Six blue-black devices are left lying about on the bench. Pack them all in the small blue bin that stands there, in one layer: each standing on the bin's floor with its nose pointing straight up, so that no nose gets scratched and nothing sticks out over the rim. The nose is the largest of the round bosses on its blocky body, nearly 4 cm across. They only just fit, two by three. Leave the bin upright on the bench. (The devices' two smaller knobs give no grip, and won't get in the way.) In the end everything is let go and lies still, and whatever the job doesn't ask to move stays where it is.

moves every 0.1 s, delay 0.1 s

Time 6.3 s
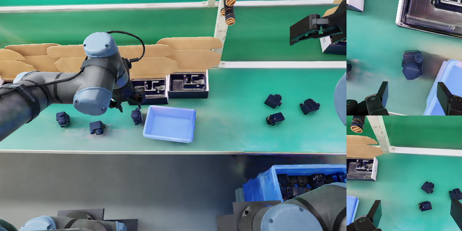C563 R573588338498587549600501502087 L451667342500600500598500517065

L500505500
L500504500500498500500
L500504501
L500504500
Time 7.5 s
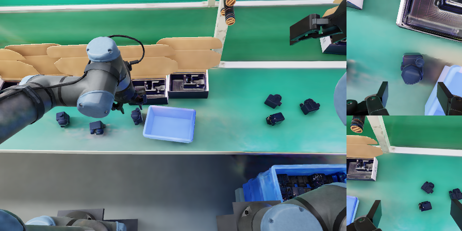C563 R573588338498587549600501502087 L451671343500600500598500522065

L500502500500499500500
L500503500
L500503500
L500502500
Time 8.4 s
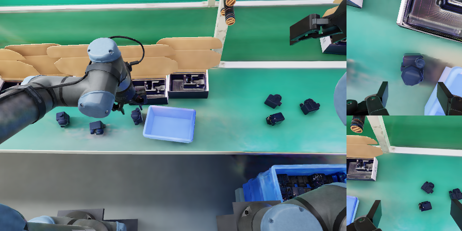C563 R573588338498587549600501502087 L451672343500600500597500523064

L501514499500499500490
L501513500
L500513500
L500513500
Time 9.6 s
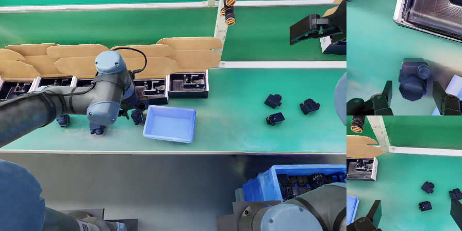C563 R573588338498587549600501502087 L451683343500600500597500524054

L500500499500500500460
L500500500500500500463
L500500500500500500469
L500500500500500500469
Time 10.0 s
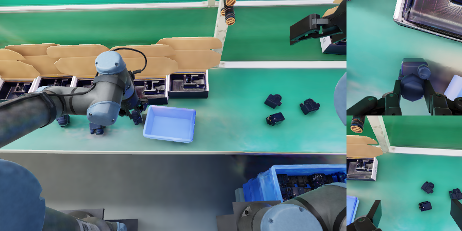C563 R573588338498587549600501502087 L451683343500600500597500524032

L500500500500500500469
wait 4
L500499500
L500498500
L500494500
L500490500
L500477501
L500467501
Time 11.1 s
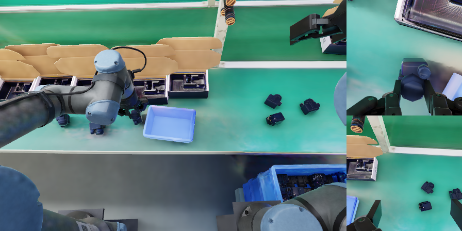C563 R573588338498587549600501502087 L451681342500600499597500524032

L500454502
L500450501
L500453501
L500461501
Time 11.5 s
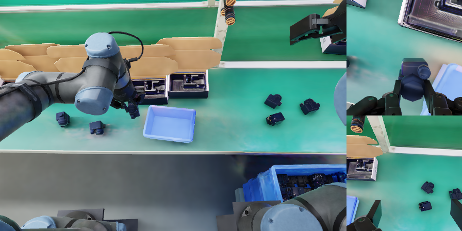C563 R573588338498587549600501502087 L451666342500600499597500524029

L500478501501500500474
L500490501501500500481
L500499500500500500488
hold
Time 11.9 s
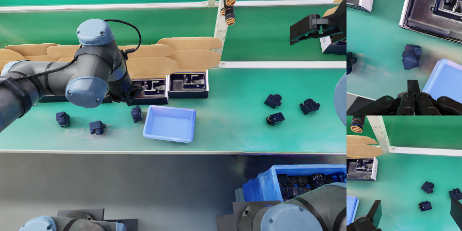C563 R573588338498587549600501502087 L451658343500600500597500524001

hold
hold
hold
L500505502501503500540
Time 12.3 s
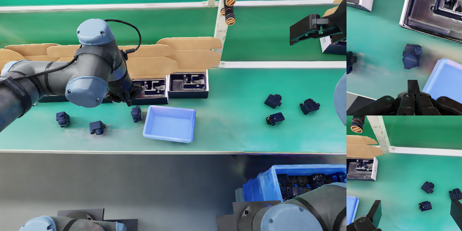C563 R573588338498587549600501502087 L451658342500600500597500524000

L500509502501506500540
L500514502500508500540
L499514502499507500540
L499514502500505500527
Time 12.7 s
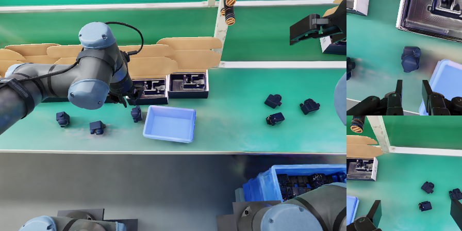C563 R573588338498587549600501502087 L452661343500600501598500518034

L499513502500502500515
L500514501
L499514502
L499514501
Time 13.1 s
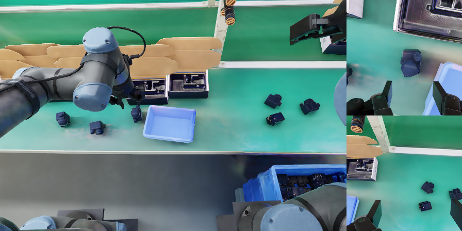C563 R573588338498587549600501502087 L451666344500600501599500515055

L499513502
L500514502
L499514502
L499514501
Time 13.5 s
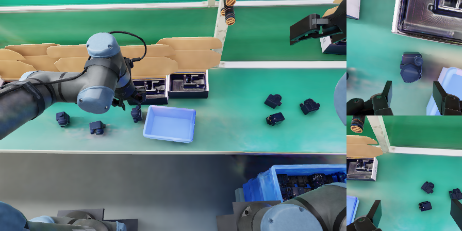C563 R573588338498587549600501502087 L451670345500600501599500515055

L499513500
L500509500
L500508499
L500508499
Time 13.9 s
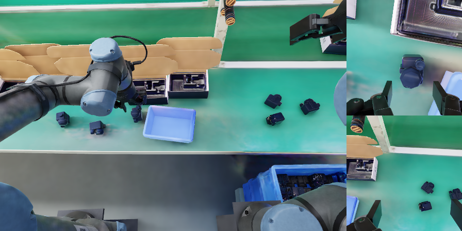C563 R573588338498587549600501502087 L451674346500600501599500515055

L500510499
L500509499
L500508499
L500507499
